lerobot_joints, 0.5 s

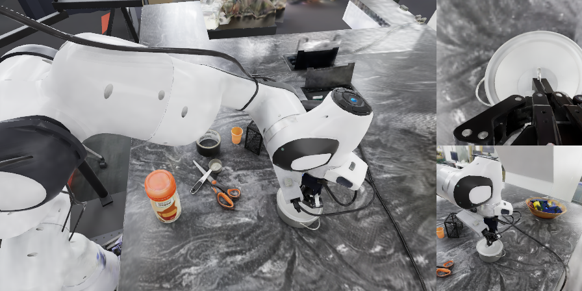R joints -2 11 -4 -111 1 123 4, 597 -58 79, 1 0 -100, 19 98 1, 3. Camera 284 -285 697, 21 59 -78, 94 -33 0
{"j1.pos": -1.5, "j2.pos": 10.8, "j3.pos": -4.3, "j4.pos": -111.1, "j5.pos": 1.2, "j6.pos": 122.8, "j7.pos": 3.6, "grip.pos": 4}

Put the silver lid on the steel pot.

{"j1.pos": -1.5, "j2.pos": 11.6, "j3.pos": -4.4, "j4.pos": -110.2, "j5.pos": 1.2, "j6.pos": 122.5, "j7.pos": 3.6, "grip.pos": 0}
